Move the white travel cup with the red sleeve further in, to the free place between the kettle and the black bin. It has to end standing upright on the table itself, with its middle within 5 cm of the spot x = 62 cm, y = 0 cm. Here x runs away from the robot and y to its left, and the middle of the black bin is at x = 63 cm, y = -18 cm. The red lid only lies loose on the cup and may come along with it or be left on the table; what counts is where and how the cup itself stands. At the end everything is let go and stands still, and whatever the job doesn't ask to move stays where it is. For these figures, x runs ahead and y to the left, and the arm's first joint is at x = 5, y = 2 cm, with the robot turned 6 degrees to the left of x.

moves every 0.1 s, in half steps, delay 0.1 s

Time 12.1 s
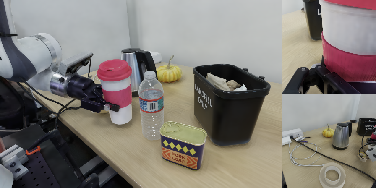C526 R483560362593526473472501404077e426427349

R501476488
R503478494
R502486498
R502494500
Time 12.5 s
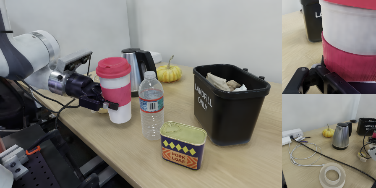C526 R483557360593526473472500404077e424425346

hold
R500504500
R500506500
R500506502
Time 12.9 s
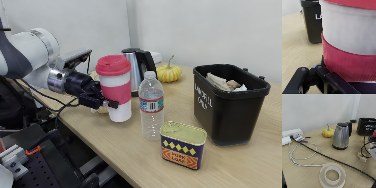C526 R483556360593526473472500404077e423424345

R500506502
R500506502
R500506502
R500506502
R500504502
R502504502
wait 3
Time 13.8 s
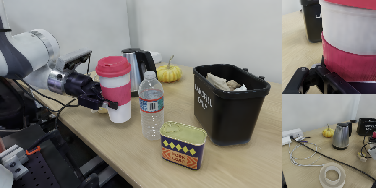C526 R483557360593526473472499404077e424424346

hold
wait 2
R524494520500488498490
R547492540500478498490
R547492540500478498490
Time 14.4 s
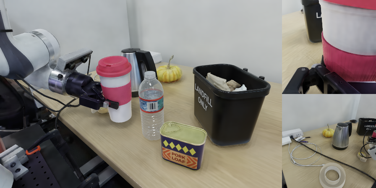C526 R484557361593526475474500403077e424424346

R556494547500474500490
R563496554500468502490
R567496560500464504490
R573498561498464504490
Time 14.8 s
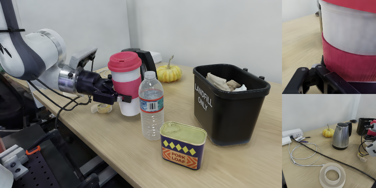C526 R492556368596524487486501401077e426425345

R575498561498462504490
R573498559496462504490
R573502557496460504490
R575508555496460504490
